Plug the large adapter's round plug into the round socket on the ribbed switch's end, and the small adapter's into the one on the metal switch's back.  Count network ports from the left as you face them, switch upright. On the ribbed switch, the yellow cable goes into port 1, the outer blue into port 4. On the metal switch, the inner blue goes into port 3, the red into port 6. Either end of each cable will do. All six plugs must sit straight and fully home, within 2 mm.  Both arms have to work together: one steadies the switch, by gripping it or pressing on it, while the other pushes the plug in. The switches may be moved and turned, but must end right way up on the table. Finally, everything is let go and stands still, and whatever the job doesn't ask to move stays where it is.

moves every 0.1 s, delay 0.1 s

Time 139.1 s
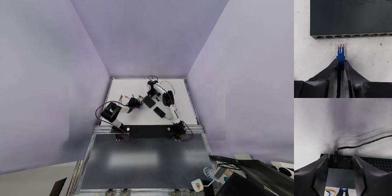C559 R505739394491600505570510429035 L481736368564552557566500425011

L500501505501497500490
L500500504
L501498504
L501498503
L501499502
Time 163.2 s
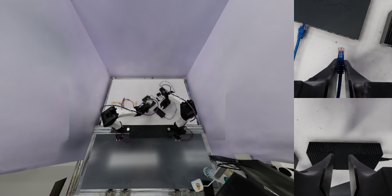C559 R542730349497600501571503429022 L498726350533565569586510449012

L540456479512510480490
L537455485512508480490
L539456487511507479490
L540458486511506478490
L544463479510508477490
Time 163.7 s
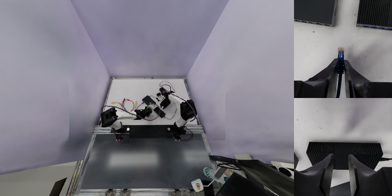C559 R542730349497600501571503429022 L503728338542566563577511438012

L540462485510505477490
L540466489509503477490
L540470492508501477490
L541475491508500478490
L539476491508500478490
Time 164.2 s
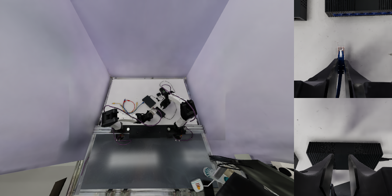C559 R542730349497600501571503429022 L508731327550565557569510428012

L537469499508497477490
L535466508508495476490
L535465513507494476490
L534467515507493476490
L533468515507494477490
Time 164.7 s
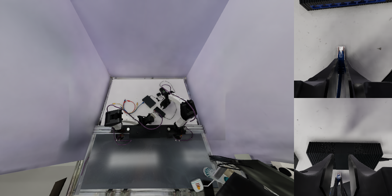C559 R542730349497600501571503429022 L511737322553565554565510425012

L532468515507494477490
L530470515507494479490
L527473514506494480490
L525474513506495482490
L522473512505495483490
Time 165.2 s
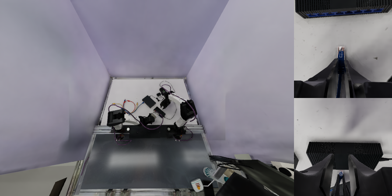C559 R542730349497600501571503429022 L515737323556561556567508426012

L520473510505496484490
L518473510505496485490
L518473510505496485490
L518473510505496485490
L518473509504496485490
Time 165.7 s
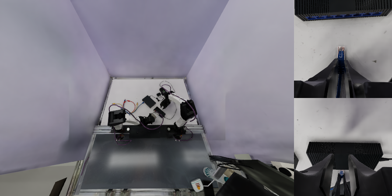C559 R542730349497600501571503429022 L516737324556560557567507426012

L518473509504496486490
L518474508504497486490
L517476507503497487490
L515479505502498489490
L512483503501499491490
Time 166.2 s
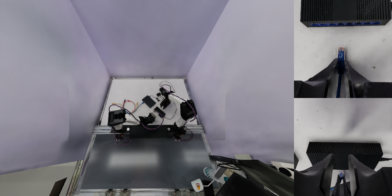C559 R542730349497600501571503429022 L518735325558555560570505428012

L510486501501500494490
L507489501500501495490
L505492500500501497490
L504494500
L502498499
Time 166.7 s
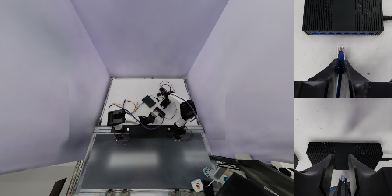C559 R542730349497600501571503429022 L520731326561550562571501429012

hold
hold
hold
hold
hold
L500502499
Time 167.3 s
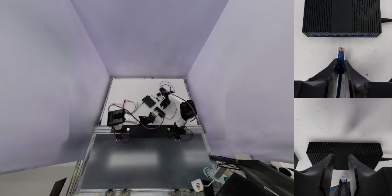C559 R542730349497600501571503429022 L520730326561550561570501429012

L499503499
L498503500
L498502500
L498502500
L499502500
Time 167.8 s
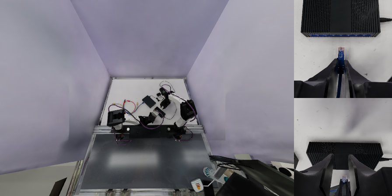C559 R542730349497600501571503429022 L521731326562550561570500429012

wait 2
R500507501 L500503501
R499515502 L500505502
R499523501 L500508503500499501490
R500527500 L501509504
R500520501 L501510503
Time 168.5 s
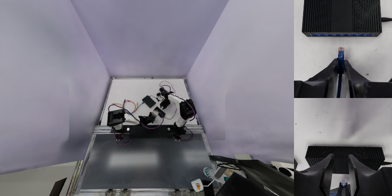C559 R542734349497600500571502429022 L520731326561550561570501429012

R497513501 L503511504
R495509499 L504511505499499501490
R496507497 L506511507
R497505496 L507511507
R497503497 L505509505
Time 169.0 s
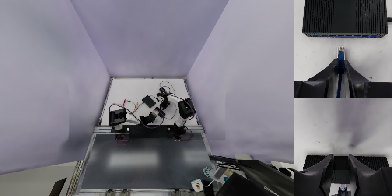C559 R541738350497600501570503429022 L520733328560552561571501430012

R498503496 L505509504
R499503496 L506507505499500500490
R499503496 L507507506
R499502496 L507507506
R499501498 L505507504
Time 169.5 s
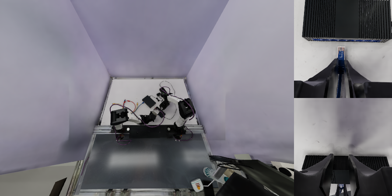C559 R541738349497600501570503429022 L522734330559552561572501430012

L504508503
L503507502
L503507501
L503506501
L503506500
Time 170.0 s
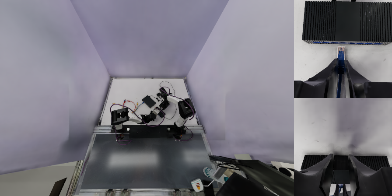C559 R541738349497600500570502429022 L522735331559553561572501430012

L503506501
L502505501
L502502500
hold
L501498500
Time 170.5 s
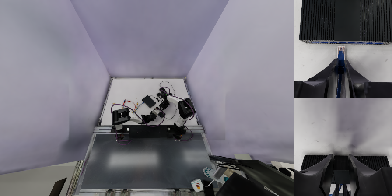C559 R541739349497600500570502429022 L523737331559553561571501430012

hold
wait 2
L501500501
L502500501
L502500502
L502501502
